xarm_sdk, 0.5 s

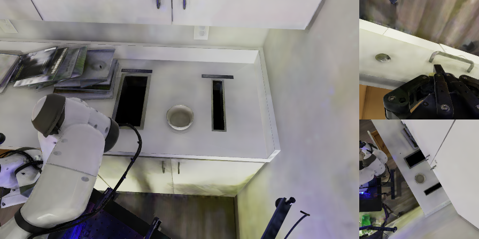R 94 488 -72, 7 19 -98, -71 70 9, 0. Camera 158 -235 1008, 44 25 -86, 49 -87 0
arm.set_servo_cartesian([93.9, 488.2, -71.8, 174.8, 10.5, -135.9])
arm.set_gripper_position(0)

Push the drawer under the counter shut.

arm.set_servo_cartesian([182.9, 521.5, -62.9, 179.7, 23.9, -152.5])
arm.set_gripper_position(3)
